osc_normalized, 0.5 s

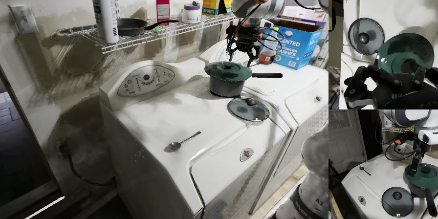R 533 -304 190, 3 2 -100, 97 23 3, 88. Camera 10 526 567, 66 -48 -58, -59 -81 1

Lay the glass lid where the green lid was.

[-0.316, 0.090, -0.198, 0.002, -0.016, 0.285, -0.99]
